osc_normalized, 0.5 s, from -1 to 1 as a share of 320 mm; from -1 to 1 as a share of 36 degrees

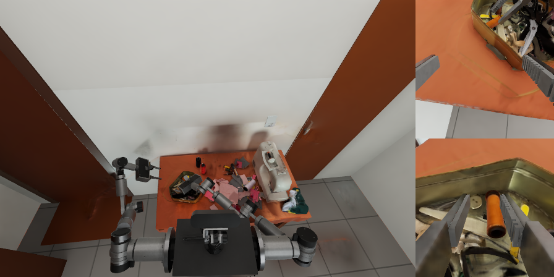R 511 200 58, 59 48 -65, 63 -78 0, 29. L 509 364 152, 17 -66 -73, -97 -25 0, 79. Camera -113 31 1274, 65 -2 -76, -1 -100 1

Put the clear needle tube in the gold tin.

[0.016, -0.010, 0.074, 0.000, -0.006, 0.004, 0.07, 0.000, 0.000, 0.000, 0.000, 0.000, 0.000, -0.73]
